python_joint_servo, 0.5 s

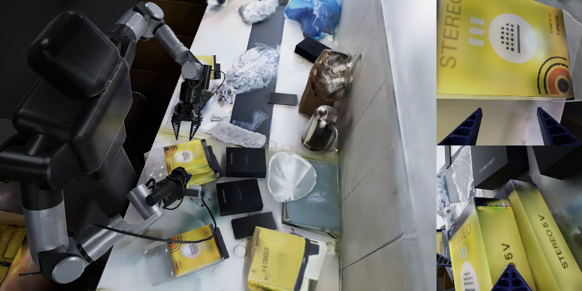R joints -13 -38 44 -118 -49 42 -40, 269 41 106, 31 75 -59, 2 -62 -78, 0. L joints 4 76 -22 -115 108 51 140, 198 200 117, -1 -70 -71, -82 -40 41, 58. Camera 491 -474 1159, -11 54 -84, 98 21 0
right.servo_j([-0.224, -0.657, 0.760, -2.067, -0.849, 0.728, -0.689])
right.gripper.move(0.000)
left.servo_j([0.074, 1.326, -0.393, -2.015, 1.889, 0.898, 2.448])
left.gripper.move(0.058)

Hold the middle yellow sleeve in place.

right.servo_j([-0.221, -0.633, 0.782, -2.030, -0.839, 0.705, -0.709])
left.servo_j([0.050, 1.226, -0.398, -1.959, 1.807, 0.947, 2.438])
